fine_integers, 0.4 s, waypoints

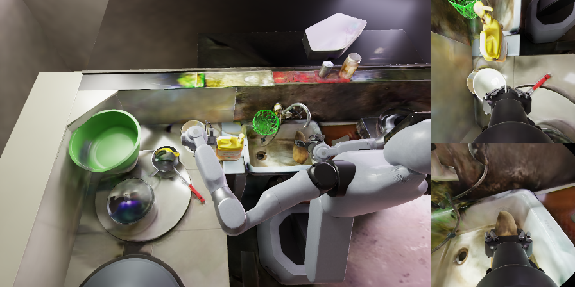R 473 12 92, 66 4 -75, -14 -97 -18, 74. L 277 670 347, 26 3 -96, -96 -3 -26, 5. Camera -320 594 1486, 50 -1 -87, -3 -100 0
47296,1232,9230,-28204,2895,-10523,7419,27708,66969,34745,-20986,20345,-2474,465

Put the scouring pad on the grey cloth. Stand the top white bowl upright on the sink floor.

45837,-221,18224,-28193,-1636,-9106,3382,17541,62327,33533,-21449,20120,-2628,0
